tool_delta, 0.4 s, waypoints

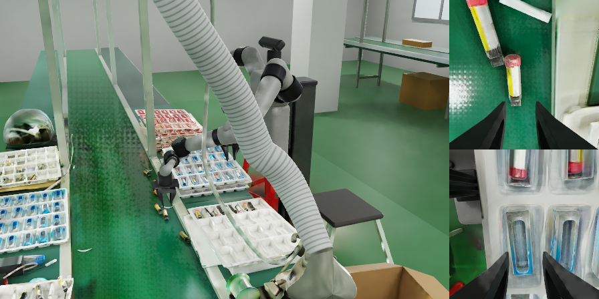R 29 746 1924, 5 98 -18, -95 -1 -30, 31. L -228 806 1578, 2 100 0, 97 -2 22, 27. Camera 864, 0 34 94, 100 0 0

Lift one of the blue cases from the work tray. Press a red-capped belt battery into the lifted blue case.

R500497504500500500499 L500498499501500500501
